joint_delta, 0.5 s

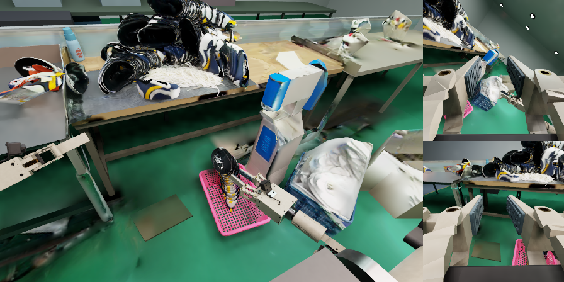R joints 84 -88 66 107 -42 -12 -142, 467 -324 102, 95 28 -15, 29 -96 0, 31. L joints -122 -94 120 -114 -51 50 -13, 573 74 296, 41 -91 2, -69 -30 66, 34. Base. Head -26 45. Camera 164 -25 631, 63 -37 -69, -43 -90 9

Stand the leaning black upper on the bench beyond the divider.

R500500500500500500500499 L500500500500500500500499 B512509500
